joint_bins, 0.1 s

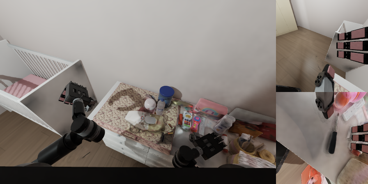R joints 102 -92 -122 -75 -79 97 96, 399 -454 26, 90 -16 -41, -34 -85 -40, 102, tips -32 88 164, 31 195 215, 30 220 189, 25 241 160. L joints 60 97 -34 -92 56 95 -20, 525 384 278, 40 -9 -91, -39 -92 -8, 61, tips -25 -98 158, -22 -160 172, -29 -182 148, -27 -201 120. Torso joints 26. Base. Camera 111 -2 862, 68 -1 -73, 0 -100 1

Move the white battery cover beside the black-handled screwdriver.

128 127 128 128 128 129 127 222 128 128 128 128 128 128 128 128 128 128 128 128 128 128 128 128 128 128 128 127 128 128 128 128 128 128 128 128 128 128 128 128 128 128 128 128
